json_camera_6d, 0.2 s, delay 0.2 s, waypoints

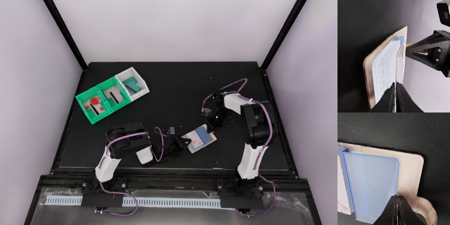R 210 96 1029, -29 65 71, 78 -27 56, 0. L 101 144 994, 83 -24 50, 26 -62 -74, 1. Camera 956, -2 -51 -86
{"right": {"position": [0.210, 0.096, 1.029], "rotation": [-0.553, -0.713, 0.430, 0.783, -0.268, 0.562], "gripper": 0.000}, "left": {"position": [0.101, 0.144, 0.994], "rotation": [-0.494, -0.743, 0.452, 0.264, -0.624, -0.736], "gripper": 0.001}}

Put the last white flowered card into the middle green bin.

{"right": {"position": [0.214, 0.102, 1.037], "rotation": [-0.556, -0.695, 0.456, 0.794, -0.283, 0.537], "gripper": 0.000}, "left": {"position": [0.093, 0.146, 0.982], "rotation": [-0.487, -0.747, 0.453, 0.246, -0.614, -0.750], "gripper": 0.000}}
